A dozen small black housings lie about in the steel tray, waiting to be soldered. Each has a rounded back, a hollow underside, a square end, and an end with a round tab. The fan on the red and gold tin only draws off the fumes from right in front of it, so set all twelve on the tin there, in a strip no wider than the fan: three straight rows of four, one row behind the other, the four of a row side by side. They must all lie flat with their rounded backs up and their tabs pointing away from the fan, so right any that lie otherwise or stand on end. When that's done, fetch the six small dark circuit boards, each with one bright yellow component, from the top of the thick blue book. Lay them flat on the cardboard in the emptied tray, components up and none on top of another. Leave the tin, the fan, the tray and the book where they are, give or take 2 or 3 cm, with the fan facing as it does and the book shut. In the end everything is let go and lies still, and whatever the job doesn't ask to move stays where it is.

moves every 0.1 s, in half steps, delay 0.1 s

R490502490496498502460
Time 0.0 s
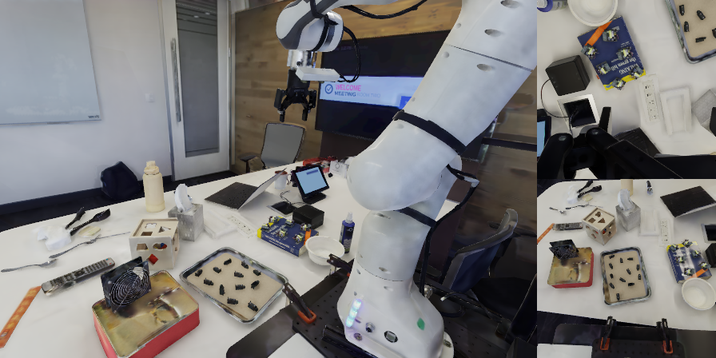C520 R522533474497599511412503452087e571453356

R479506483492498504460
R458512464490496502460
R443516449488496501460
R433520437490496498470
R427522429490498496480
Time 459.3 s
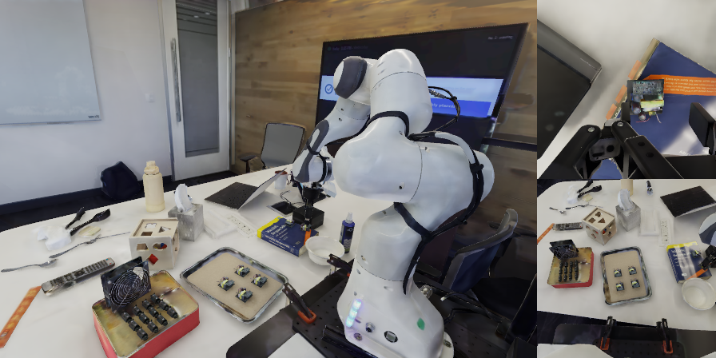C520 R551646509500600499485499401057e569497431

R496510510
R498506506
hold
hold
R500496498
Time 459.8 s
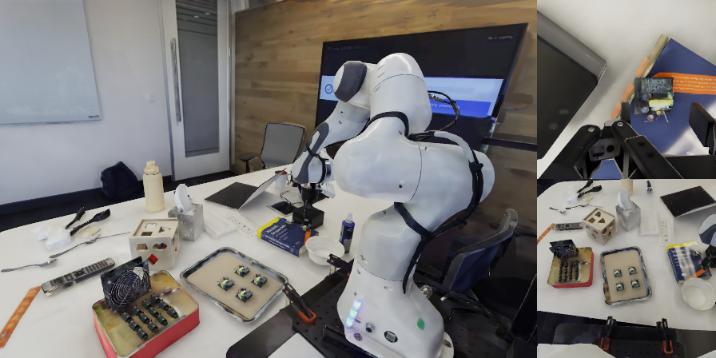C520 R550647511500600499486499401057e570499432

R500496496
R500496496
R500496496
R500496496
R500496496
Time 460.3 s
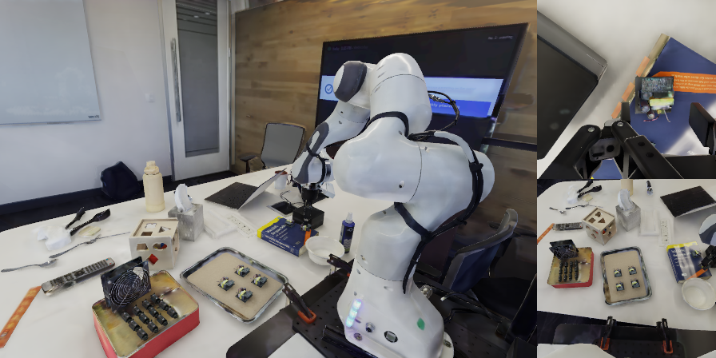C520 R550647511500600499485499401057e570499432

R500496496
R500496496
R500498496
R500498496
R500498496
R502498496
R500498496
R500496496
R502496496
R502498498
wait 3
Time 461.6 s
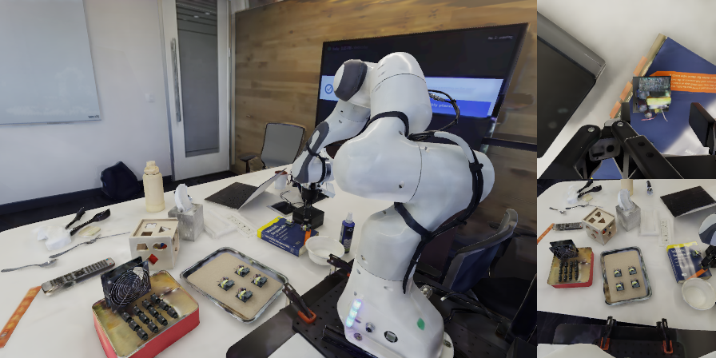C520 R550647510500600499485499401057e570499432

hold
R500512504500498500500
R500522506500496500500
R500524508
R500532508
R500536510
R501536512
R501534516
R501532520
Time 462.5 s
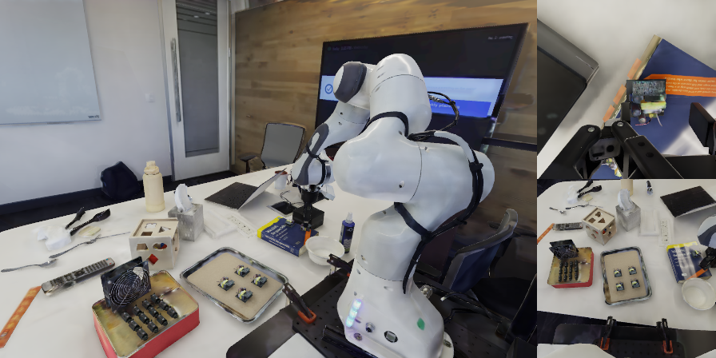C520 R550650508500600497486497401057e570500432

R501530522504496500500
R501528522506496500500
R501528520506496500500
R499526520506498500500
R499526520
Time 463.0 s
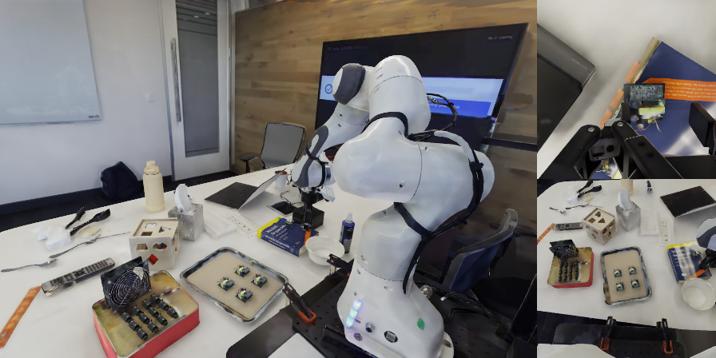C520 R550651508501600497486497401057e570501433

R499524520
R499522520
R499520520
R499520522
R499520522
